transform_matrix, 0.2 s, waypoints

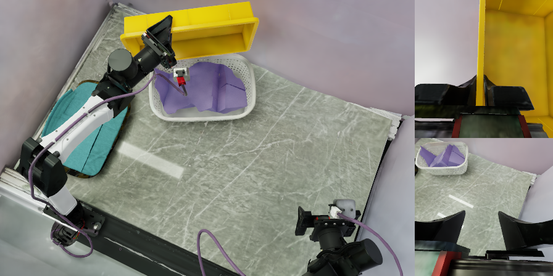R 295 -358 260, 81 39 -44, 43 -90 -2, 86. L 566 192 392, 92 -37 9, 10 -1 -100, 13. Camera 87 -132 1241, 26 12 -96, 41 -91 0
right matrix: 0.401 0.431 0.808 0.295 0.176 -0.902 0.394 -0.358 0.899 -0.016 -0.438 0.260; gripper: 0.086
left matrix: -0.372 0.098 0.923 0.566 -0.928 -0.005 -0.373 0.192 -0.032 -0.995 0.092 0.392; gripper: 0.013

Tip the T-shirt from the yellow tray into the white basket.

left matrix: -0.367 -0.048 0.929 0.524 -0.926 -0.080 -0.370 0.174 0.092 -0.996 -0.015 0.434; gripper: 0.000
